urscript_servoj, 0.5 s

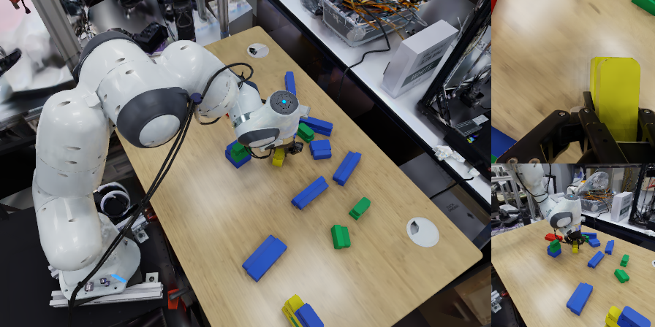R joints 5 25 9 -125 18 162 125, 584 156 20, 16 20 -97, 77 -64 0, 32. Camera 244 -407 978, 19 50 -85, 94 -35 0
servoj([0.0935, 0.4434, 0.1572, -2.1855, 0.3195, 2.8271, 2.1872])
rq_move(163)

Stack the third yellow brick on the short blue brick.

servoj([0.0042, 0.2845, 0.1758, -2.2565, 0.3442, 2.7100, 2.0558])
rq_move(255)
